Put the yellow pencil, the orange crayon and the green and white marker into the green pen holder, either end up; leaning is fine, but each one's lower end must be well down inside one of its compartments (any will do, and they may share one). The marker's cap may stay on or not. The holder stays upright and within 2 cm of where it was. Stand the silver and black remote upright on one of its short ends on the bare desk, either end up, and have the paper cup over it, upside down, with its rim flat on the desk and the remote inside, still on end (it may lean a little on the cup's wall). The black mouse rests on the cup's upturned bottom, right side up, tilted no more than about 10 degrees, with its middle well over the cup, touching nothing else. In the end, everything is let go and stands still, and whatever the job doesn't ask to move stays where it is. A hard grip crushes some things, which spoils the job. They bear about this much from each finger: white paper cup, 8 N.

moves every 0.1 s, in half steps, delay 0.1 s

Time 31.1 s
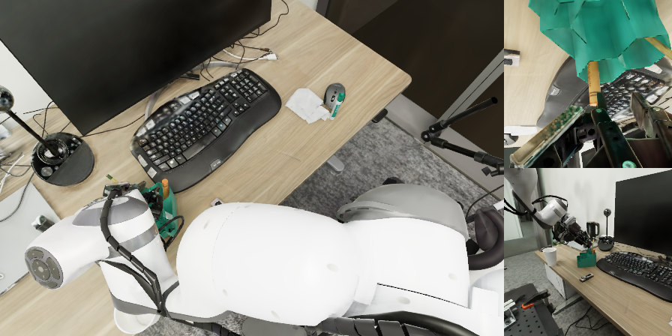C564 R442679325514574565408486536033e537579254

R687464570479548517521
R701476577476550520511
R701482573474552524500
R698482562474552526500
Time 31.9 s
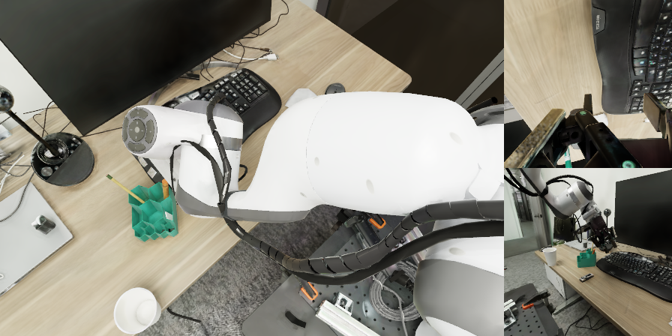C564 R486673355525586544439478576056e555560266

R677480547476554530500
R673482547478554530500
R671482546476552530500
R667482548476550530500
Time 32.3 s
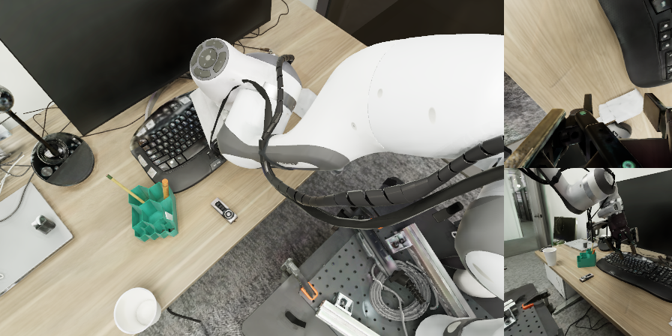C564 R511671369524592530467479592056e566555272

R663482548478548530500
R659482550478548530500
R655482551480548531500
R651480553480546531500
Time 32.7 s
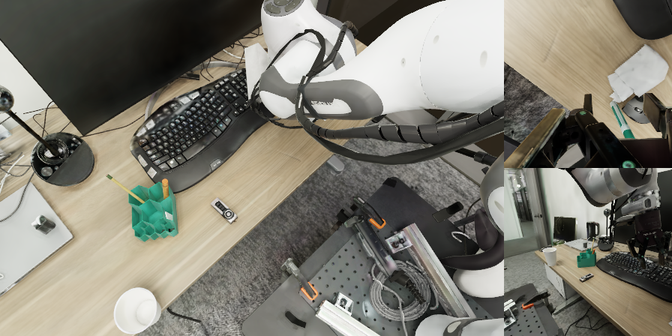C564 R535669383518597517496484599056e575553278

R646478559480546531500
R642478562480546531500
R620498555480538527500
R599520547482532523500
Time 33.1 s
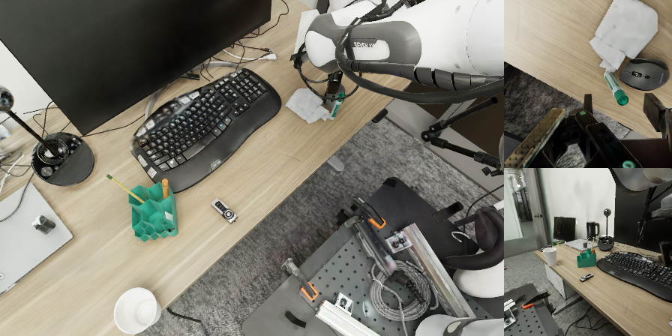C564 R559666395508599508523491597056e583554284

R554558524485518515500
R520586505487508509500
R493572491489502507500
R483546489493500508500
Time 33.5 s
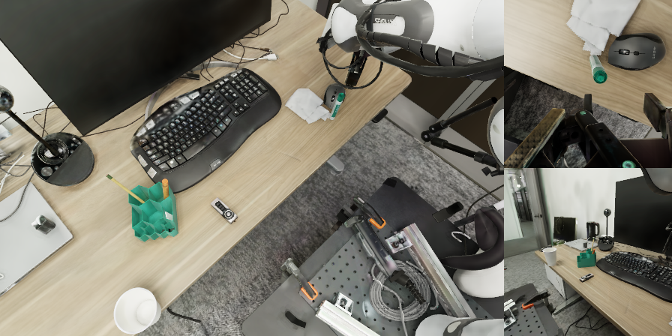C564 R571673400503600502534497594056e586558291

R482516493495498508500
R487496491497500508500
R489488491497500508500
R489490487495500508500
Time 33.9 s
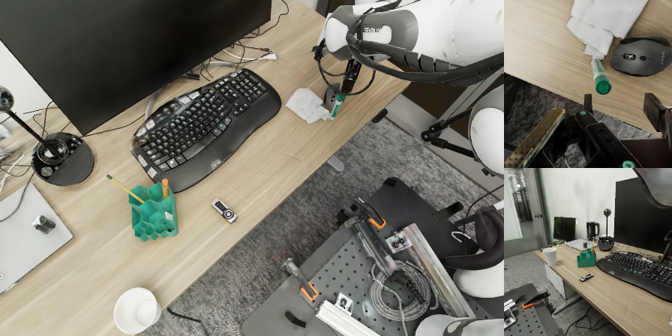C564 R570678401503600501534498594056e584561293

R493492485495498508500
R497494484496498506500
R501494484
R503492486
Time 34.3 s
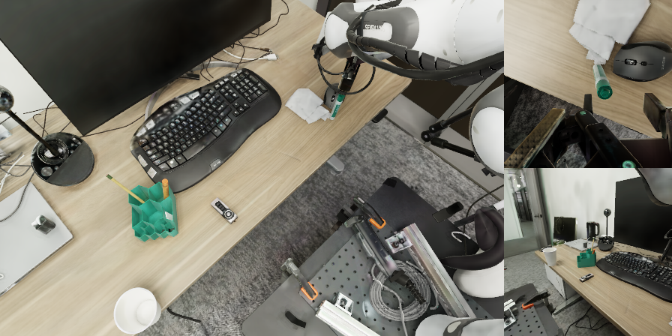C564 R569678401501600501534499594056e585561293

R501494488
R501496490
R501500492
R501504492
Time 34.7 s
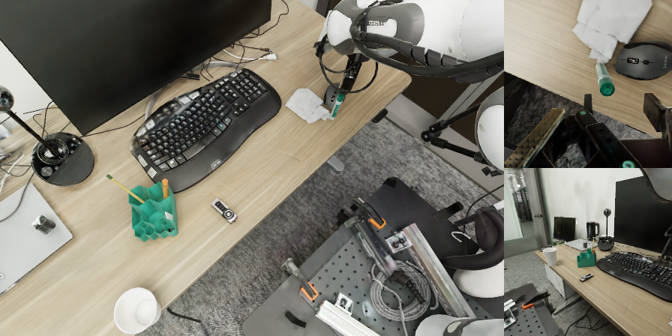C564 R569677400500600500534500594056e585560293

R502504494
R502504498
hold
hold
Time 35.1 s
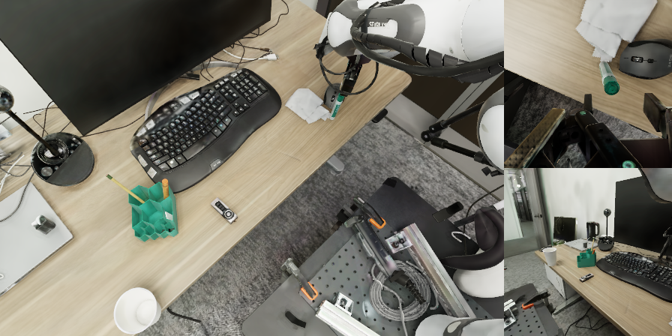C564 R569677399500600499534501594056e586560293

R500498504
R500498504
R500500504
hold
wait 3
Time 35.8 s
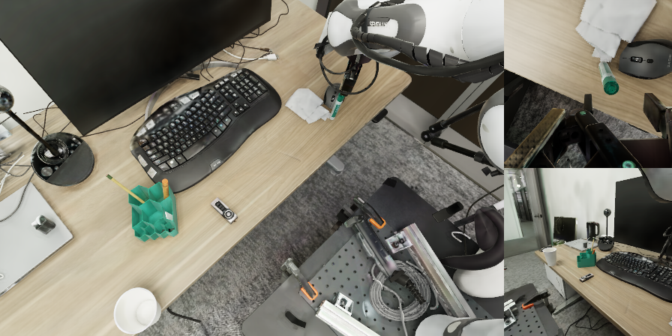C564 R569677399499600499534501594056e586560293

hold
hold
R498520502
R494538502
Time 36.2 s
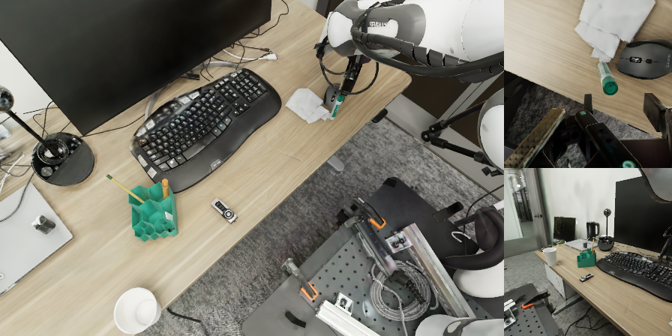C564 R569677399499600500534501594056e586560293

R494558502
R494574504
R496574506
R498566506
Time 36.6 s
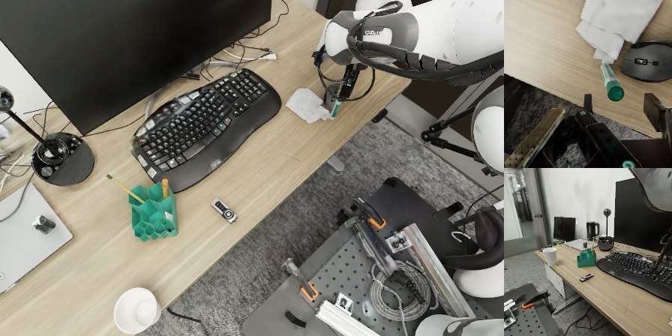C564 R569683398500600500534500594056e585562294

R498554506
R498544504
R496530504
R496520506
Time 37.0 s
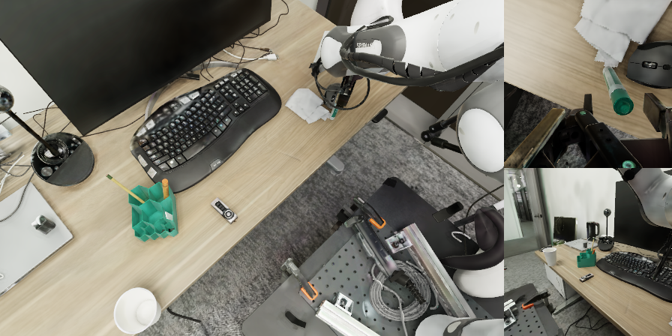C564 R569690398501600500534500594056e583565296

R496512506
R495508508
R495508508500500502460
R495508508500500502460
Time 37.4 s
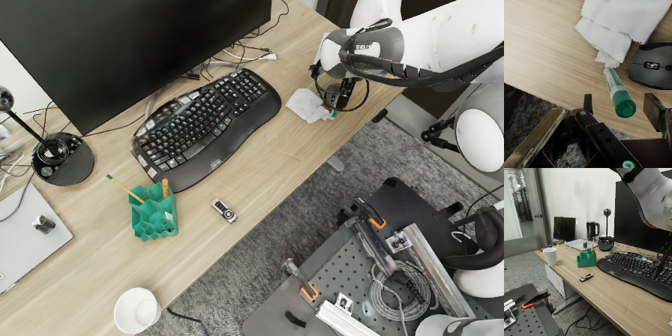C564 R569691398501600500534500594054e583565296

R497508508500500502460
R497508508500500502460
R499506508500500500468
R499504508500500500479
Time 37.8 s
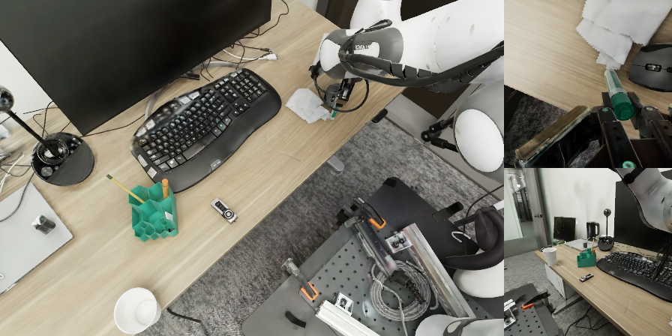C564 R569692398500600500534500594020e583565296

R500502506500500500482
R500502504500500500482
R500502502500500500482
hold
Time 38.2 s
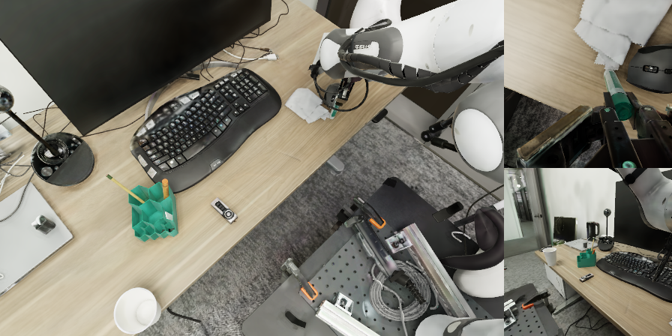C564 R569692398500600500534500594019e583566297

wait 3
R500466498
R500430498
R489398489498494500490
R480370476498488500490
R442376444496468498490
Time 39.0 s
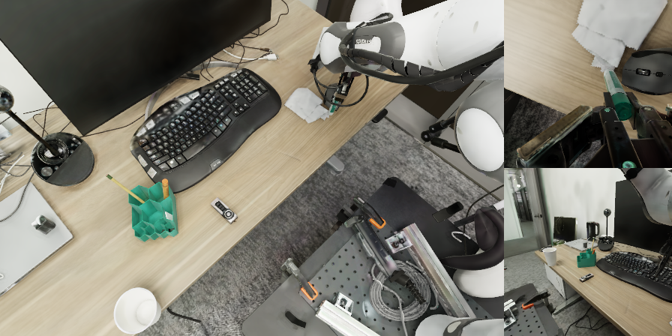C564 R567687400498600501533500595019e583564296

R408394413498452496490
R378420387498436496490
R365442370496428496490
R367452364496424496490
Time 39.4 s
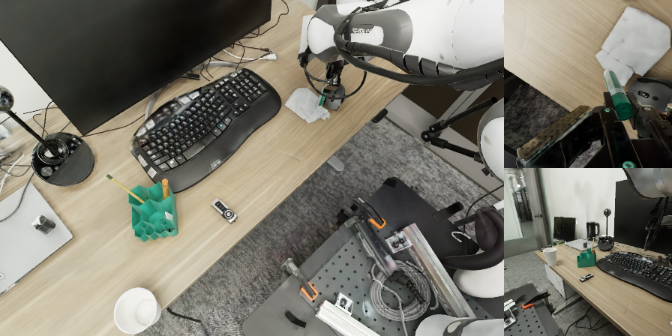C564 R552674394498600501510499600019e582558289

R377452367498424494490
R385450371498424494490
R387448374498424494490
R387452374498424496490
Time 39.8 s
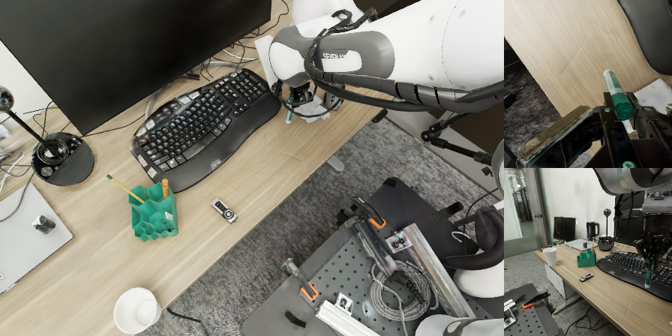C564 R528670378498600500471499596019e578554282

R387454376500424496490
R387460378500424494490
R388464380500424494490
R386468384500424494490
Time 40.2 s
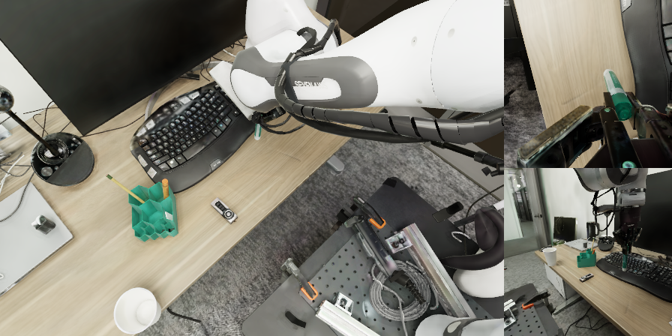C564 R506666362497600499437499578019e575552276

R384470389502426494490
R381472397503426492490
R379476403503424492490
R372486407503424492490
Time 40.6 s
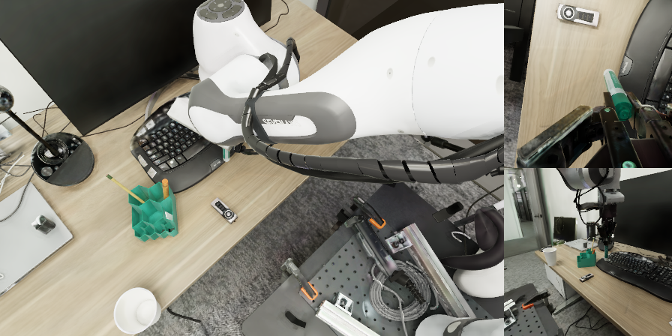C564 R485663345497600498413498549019e570552272

R368494412503422492490
R366500414505422492490
R362502416505422492490
R360500418504424494490
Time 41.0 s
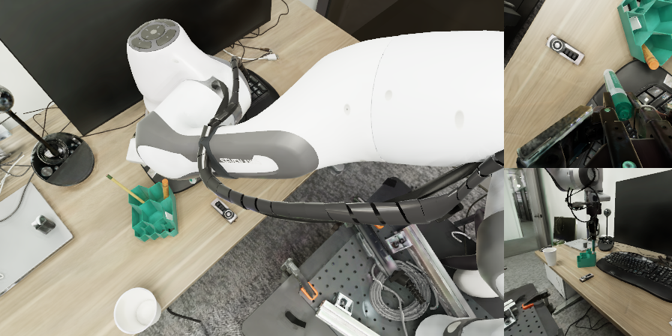C564 R464662330497600498401498512019e563557271

R358500418504424494490
R378510435504436494490
R399522449506448494490
R438522475507468492490
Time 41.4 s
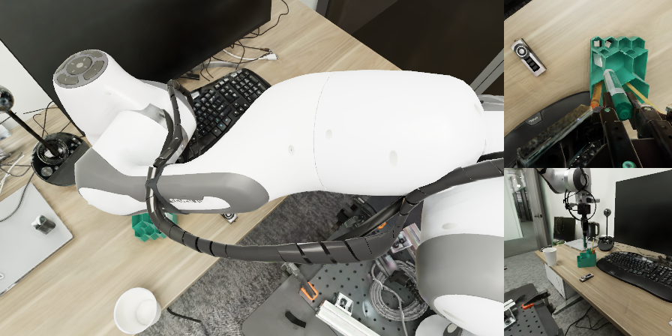C564 R444663316497600497403497476019e553565270

R468514494507482492490
R488500505507490492490
R499490508506494494490
R504484504506496494490
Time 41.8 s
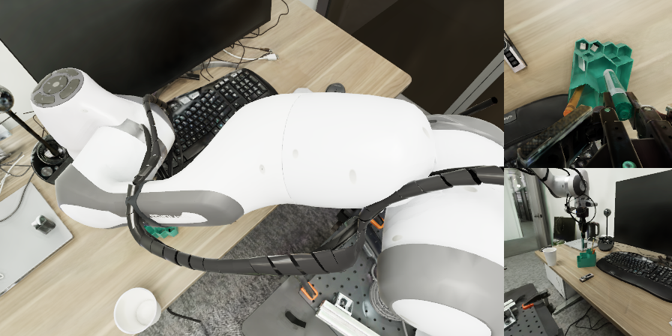C564 R438667314498600497406497467019e548572271

R506486502506496494490
R506490498504498494490
R504494496
R502498496
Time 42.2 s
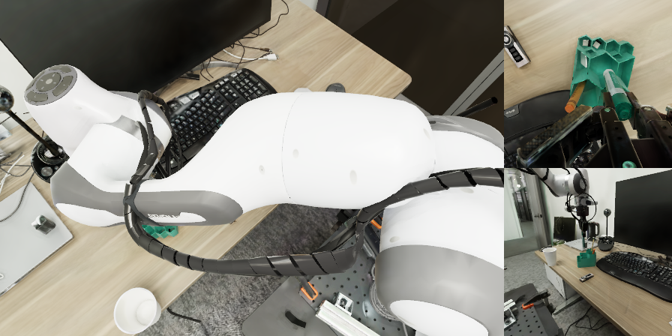C564 R438665314500600498406499466019e547573271

hold
hold
R502500504
hold
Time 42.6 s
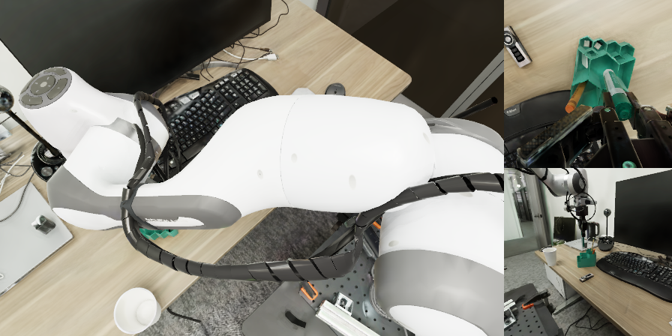C564 R438665314501600499406501465019e547573270

hold
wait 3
R500526496504500502490
R500552494508500505490
R498582494508500505490
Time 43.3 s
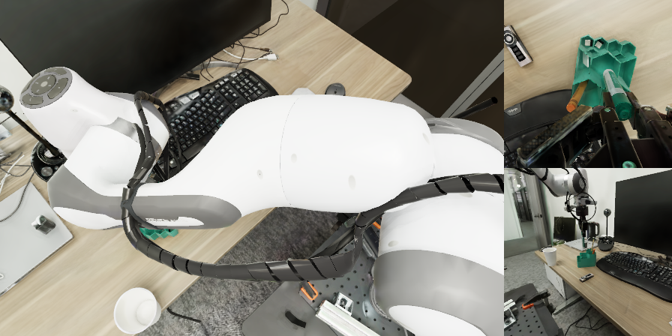C564 R438665314501600500406501465019e547573270

R500604496508500505490
R500610498
R500606502
R502586502
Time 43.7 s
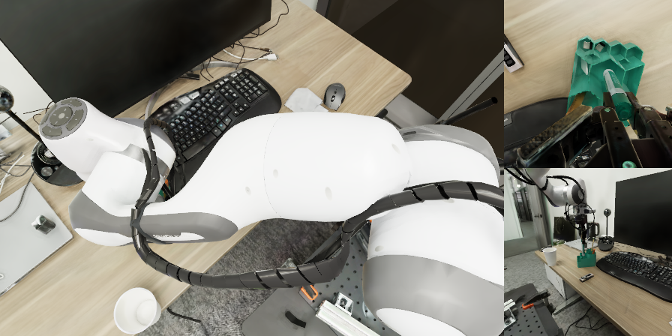C564 R438678313501600502406501465019e545576270

R502568502
R502542502
R500522502
R500508500
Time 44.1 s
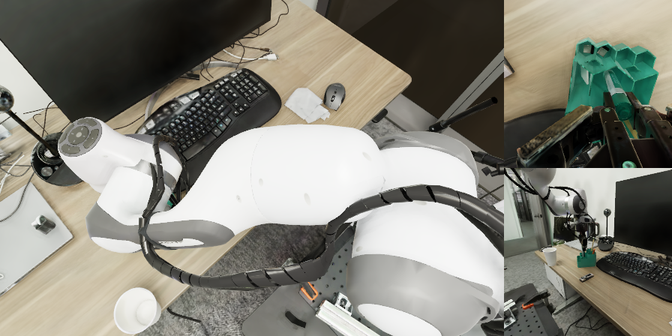C564 R439688314501600502406502465019e543580271

hold
R500502500502500504518
R500502500502500502518
R502502500502500502518
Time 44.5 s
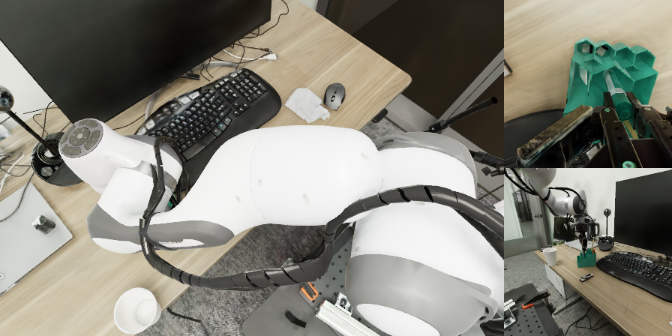C564 R438689314500600503406501465023e543580271

R504502500502500502510
R506470496
R510436495
R524414496500496500500
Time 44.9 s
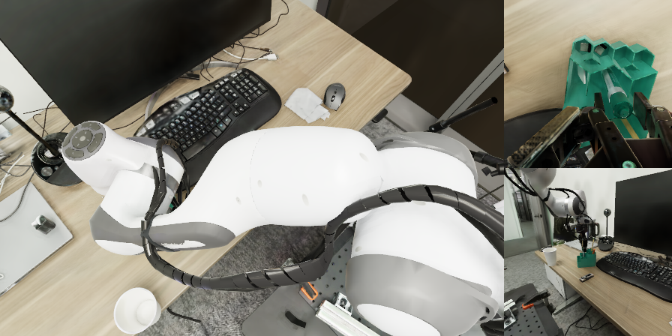C564 R438689314499600504406500465037e543579270

R542402495502492500500
R594442497506480500532
R642484502510468503532
R678522507514458505529
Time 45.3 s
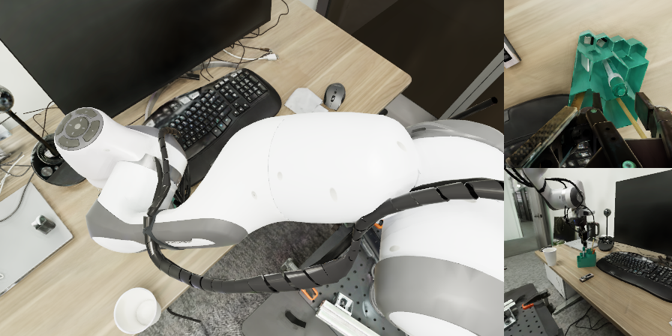C564 R441678315496600507408499462045e548570269

R702542507516452507519
R710546501515450509509
R709540497517448509500
R677540493516456507500
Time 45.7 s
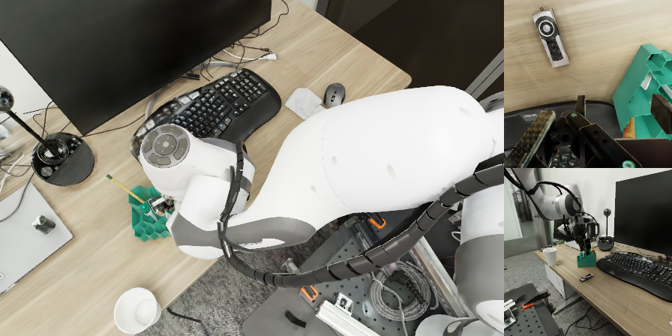C564 R465686318489598514417499444069e560557268

R645544492512462507500
R587558492508474505500
R542570497504482502500
R510552503502490500500
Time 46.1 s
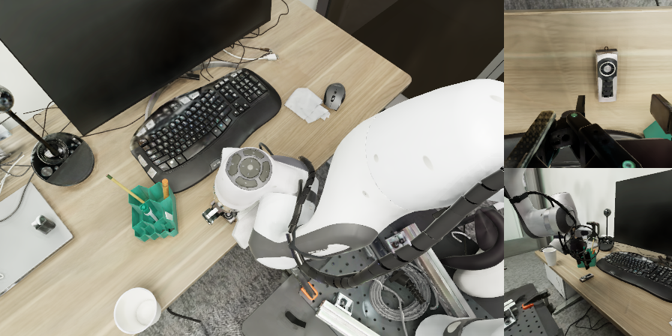C564 R486695318483597517427500432068e567552269

R492534505502492500500
R483518509502494500500
R481506511502494500500
R483502515
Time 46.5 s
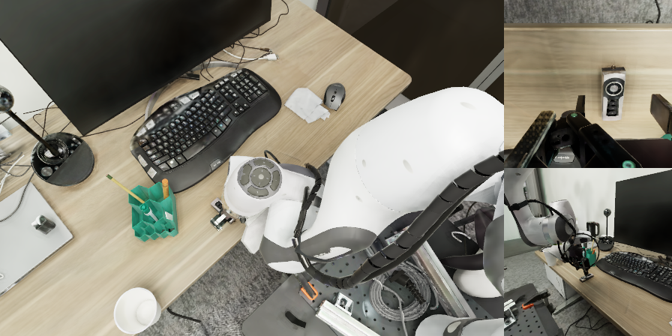C564 R489700316482597517429499430068e565554270

R483502515
R485502515
R487504511
R493506508
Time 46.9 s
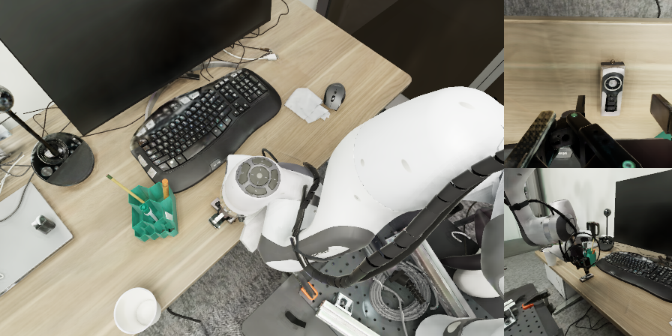C564 R487700317482597517430499429068e565554270

R498506504
hold
hold
R504498500
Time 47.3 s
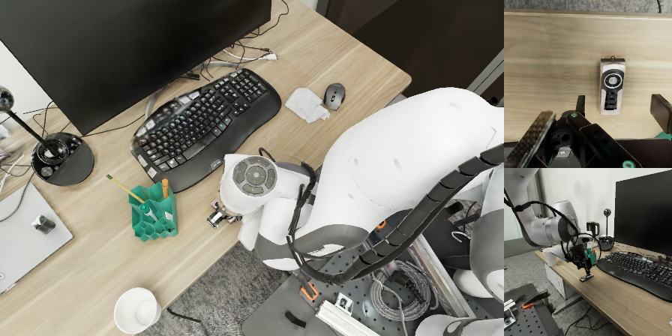C564 R486701318482597518430500428068e564555271

R504496498
R504496498
R504496498
R504496498
R502496498
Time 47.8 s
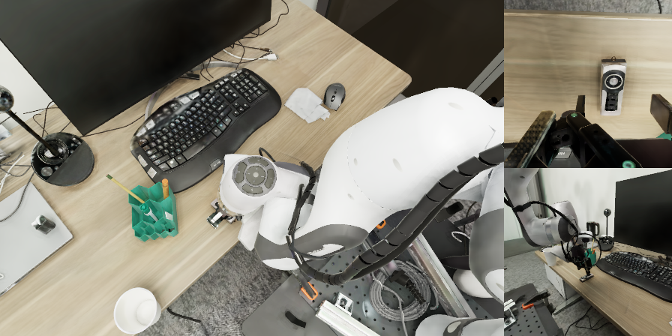C564 R486701318482597517430500428068e564555271

R502496498
R502494498
R500494498
R500494498
R500496498
R500496498
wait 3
